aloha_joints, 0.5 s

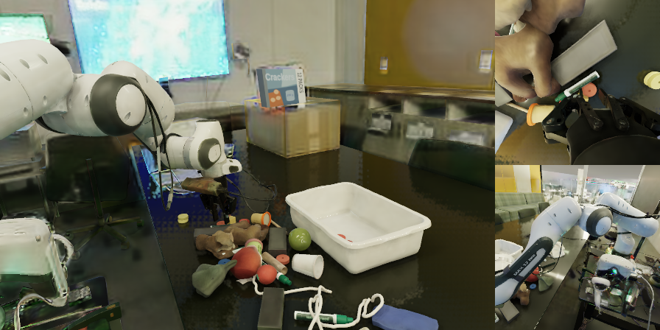R joints 44 72 1 -59 -2 135 10, 555 547 27, 6 5 -100, -58 81 0, 43. Camera 268 -431 528, 36 89 -30, 92 -39 -7
[0.767, 1.251, 0.019, -1.023, -0.042, 2.348, 0.181, 0.49]

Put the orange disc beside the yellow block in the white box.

[0.764, 1.276, 0.017, -1.008, -0.043, 2.351, 0.172, 0.48]
